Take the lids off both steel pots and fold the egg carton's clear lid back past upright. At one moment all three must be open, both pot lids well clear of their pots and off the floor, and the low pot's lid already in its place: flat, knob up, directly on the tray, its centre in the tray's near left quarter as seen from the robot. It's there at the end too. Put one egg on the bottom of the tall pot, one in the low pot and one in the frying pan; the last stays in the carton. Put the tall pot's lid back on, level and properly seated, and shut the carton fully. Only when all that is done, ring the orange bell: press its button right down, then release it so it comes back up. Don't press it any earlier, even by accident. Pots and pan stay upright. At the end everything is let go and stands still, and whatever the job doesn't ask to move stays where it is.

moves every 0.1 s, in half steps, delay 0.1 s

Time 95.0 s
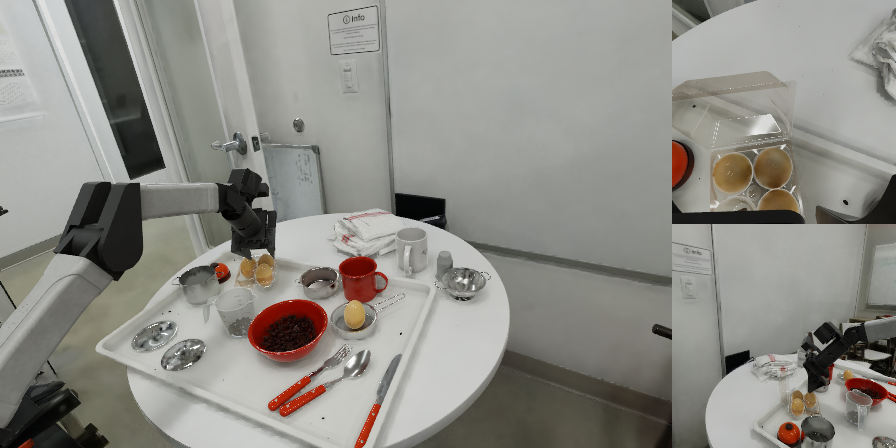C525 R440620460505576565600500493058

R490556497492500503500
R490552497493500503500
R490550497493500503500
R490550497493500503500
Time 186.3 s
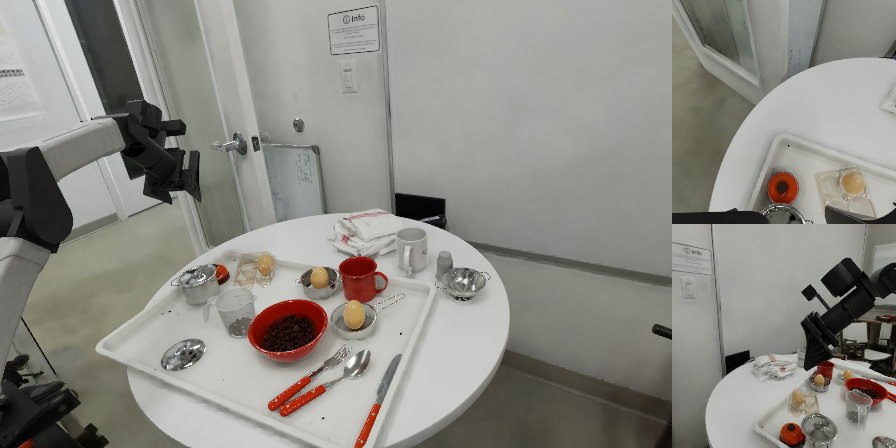C525 R400577465507568573599501490074

R500504502
R500508500
R500508500
R500508500
R500508500
R500508500
R500508500
R500508500
R500508500
R500508500
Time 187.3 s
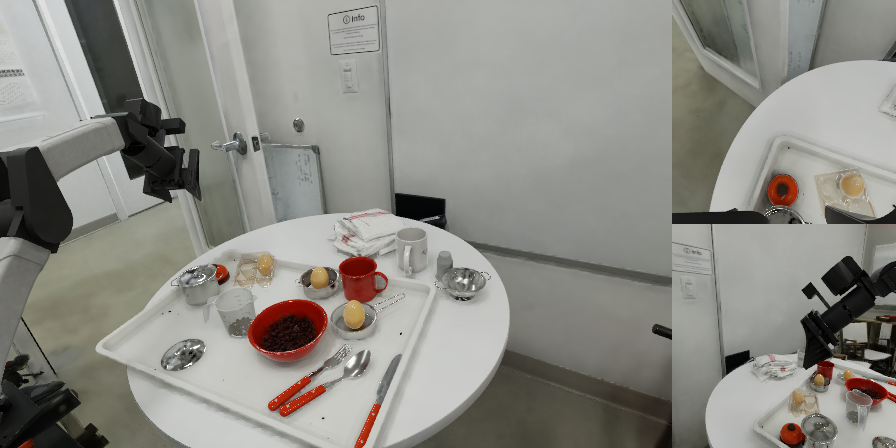C525 R400576465507567573599501490074

R500508500
R500508498
R500508498
R500508498
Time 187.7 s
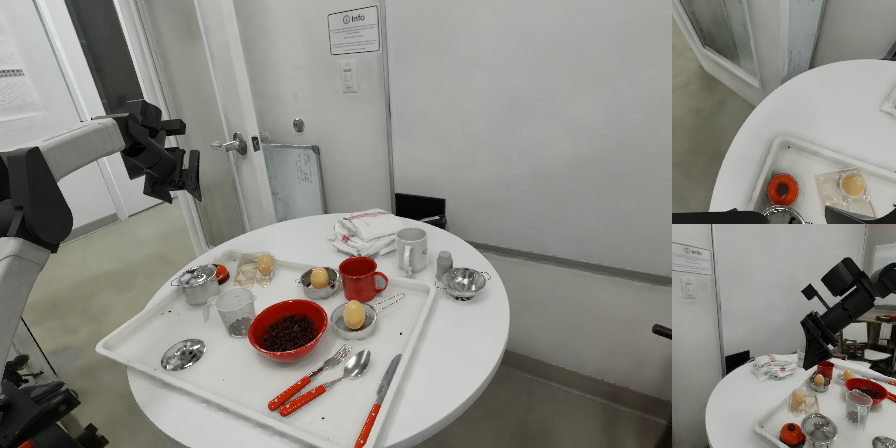C525 R400577465507568573599501490074

done
